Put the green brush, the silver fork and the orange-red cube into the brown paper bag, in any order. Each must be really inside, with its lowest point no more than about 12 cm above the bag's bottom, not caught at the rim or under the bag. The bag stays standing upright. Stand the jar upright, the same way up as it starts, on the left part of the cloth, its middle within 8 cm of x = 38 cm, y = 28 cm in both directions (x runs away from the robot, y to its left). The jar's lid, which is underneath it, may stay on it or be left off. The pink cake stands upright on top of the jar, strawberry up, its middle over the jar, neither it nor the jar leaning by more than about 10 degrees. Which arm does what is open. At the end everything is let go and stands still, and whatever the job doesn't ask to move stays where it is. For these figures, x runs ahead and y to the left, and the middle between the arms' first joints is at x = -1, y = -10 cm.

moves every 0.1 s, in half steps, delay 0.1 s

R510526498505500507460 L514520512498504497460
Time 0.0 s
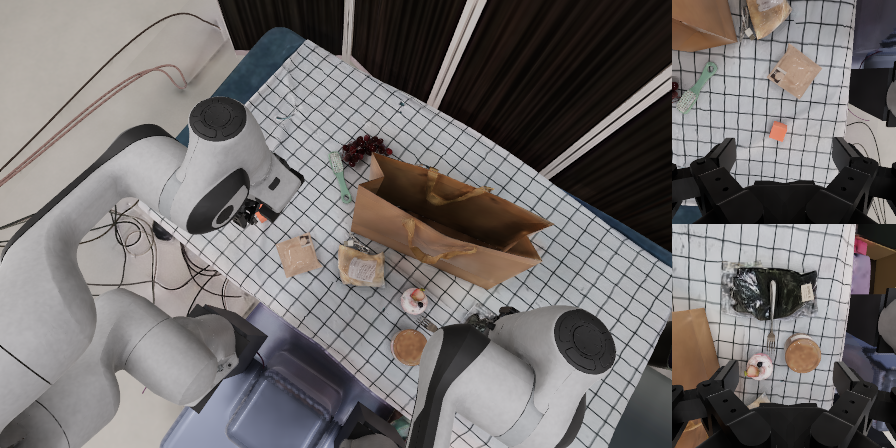C573 R566697253499600497445496416085e503609157 L464694324502600501443502418085e397610226

R520554493508502511460 L528542526495510493460
R529574492513502518460 L539558534493512493463
R525570494514500517460 L539556534493512493472
R525560497515502518469 L539546531493514490481
R524562496517502520479 L536546531492516489491
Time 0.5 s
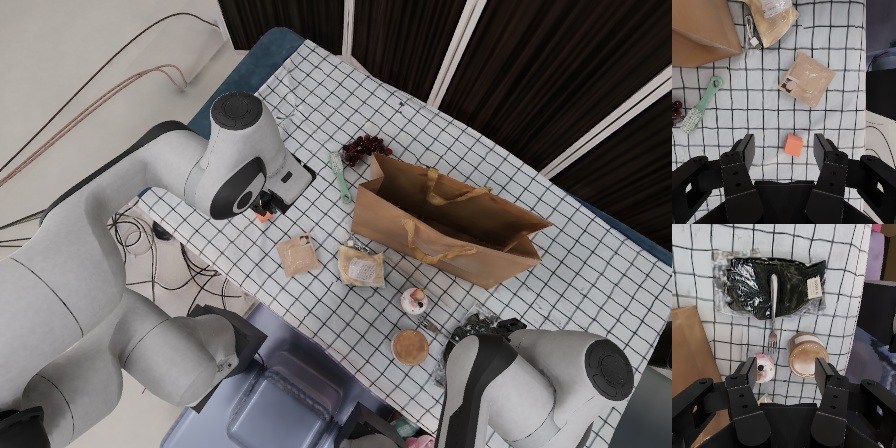C573 R571711251486599505444497417048e509607161 L471705330507600496436501423048e404605238

R524566496518502522488 L535552532490516490500
R524566496518502522500 L537550532489518491500
R522564497518502522500 L539548534489518491500
R523564498518502522500 L537548532489518491500
R526564499517502520500 L536548534489518491500
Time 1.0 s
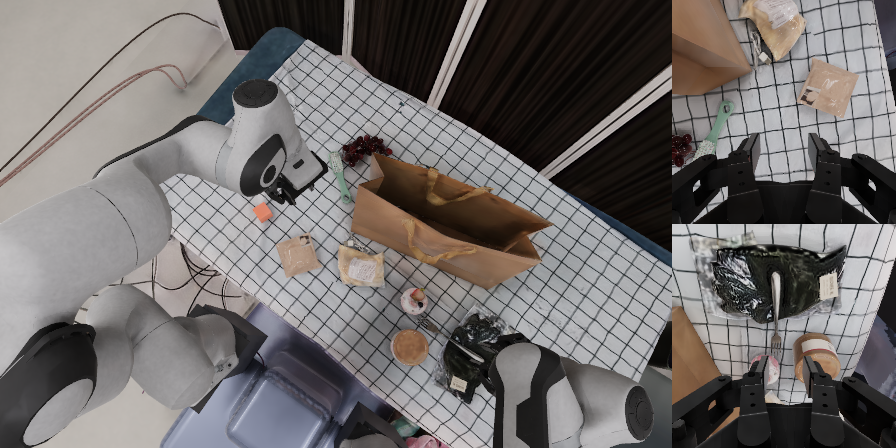C573 R576727249468592521443498418032e522603171 L480718338514598485424501435044e415602257

R528564498517502520500 L536550531488518489500
R526558499514502517500 L537550535487518492500
R523552498513502515500 L537550532487518492500
R518542502510500510500 L537546532487518492500
R517538500509500509500 L537548532487518492500
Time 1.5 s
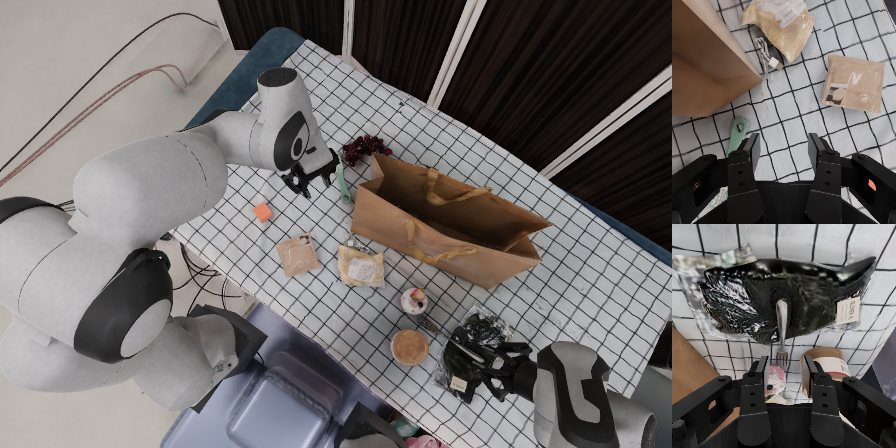C573 R582743247455583532441499419032e537604190 L489731345517595472414500448044e430606275

R512528499505500507500 L535550532487518495500
R509522499503500505500 L536550534487518495500
R506508501 L537548532487516495500
L535544532488514494500
L522528521492508496500
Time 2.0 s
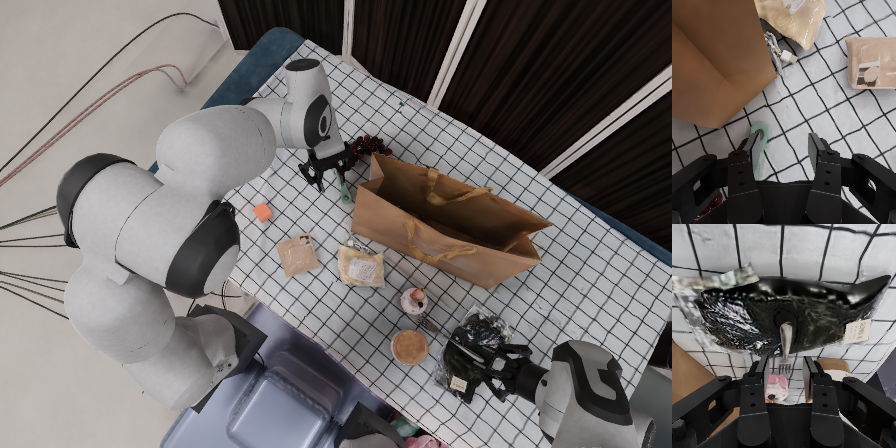C573 R584748247451580535441499419032e542606200 L497744353516590460407500463044e444615291

L519522516494506499500
L516520513494506499500
L519524516494506499500
L515526514496506498500
L512514511
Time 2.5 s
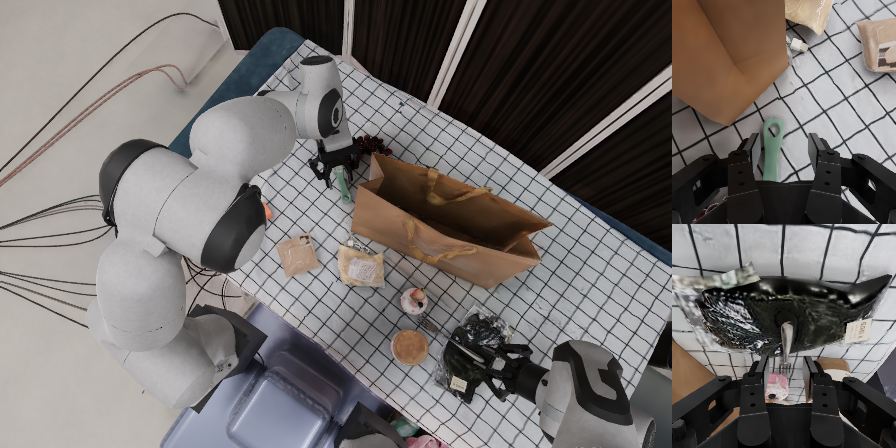C573 R584748247451580535441500419032e542606200 L501750357515588454405499469044e450623299

L511510509497502500500
L510512508
L506510505497502500500
L506508505
L507508507497502500500
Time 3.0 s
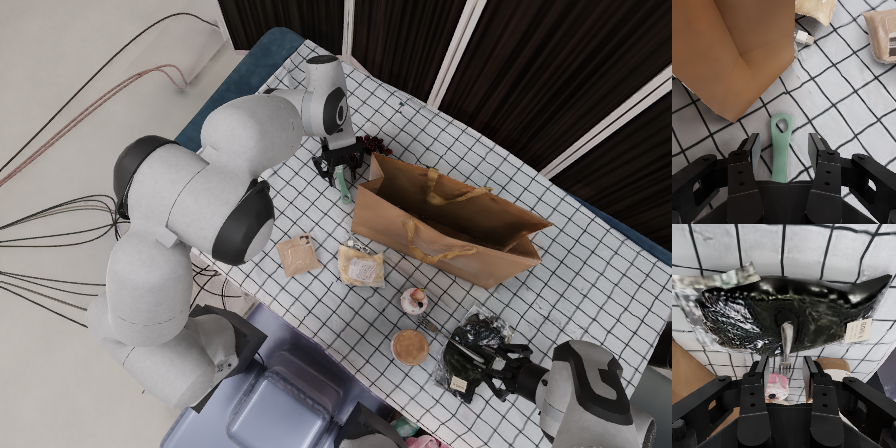C573 R584748247451580535441500419032e542606200 L503753359514587453404500470044e452626302

L509512506
L507508503
hold
hold
hold
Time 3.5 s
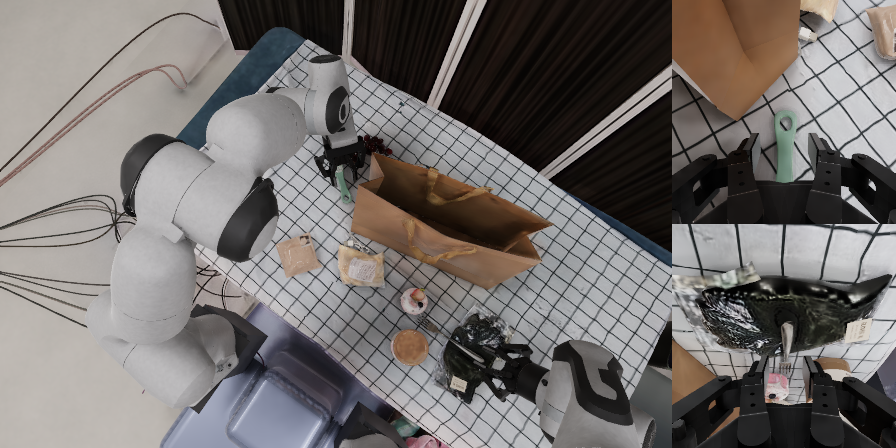C573 R584748247451580535441500419032e542606200 L505754360514587452404499471044e453628304

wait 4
L500516500499502498500
L499530498499504498500
L500532500
L501524502
L503514500
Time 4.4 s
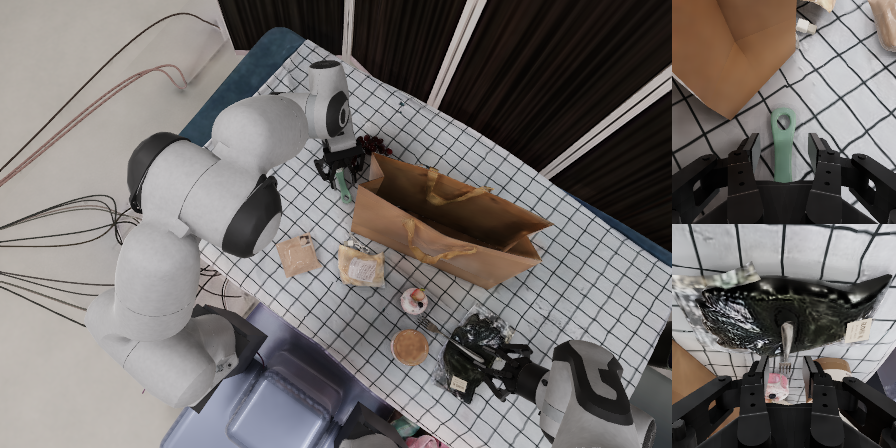C573 R584748247451580535441500419032e542606200 L504759359513586451404499473044e454631306

L501518502
L501520502
L501512502
L501510502
L501512502
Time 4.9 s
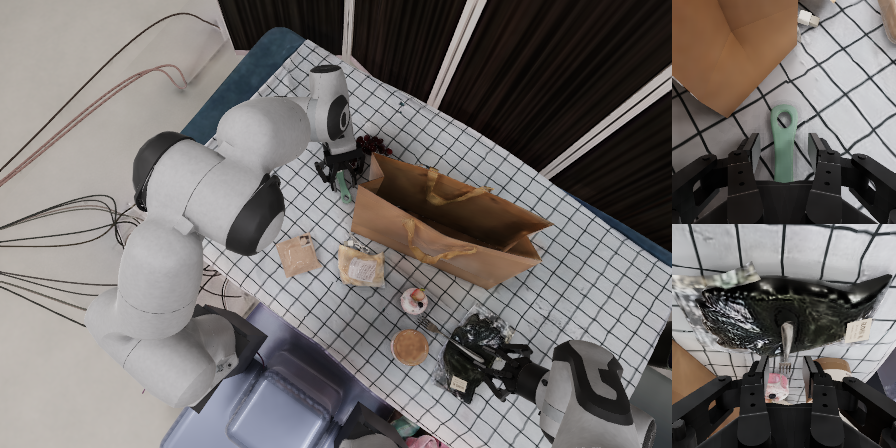C573 R584748247451580535441500419032e542606200 L504762359513586451404500473044e455632307

L500516500
L501510502
hold
hold
hold
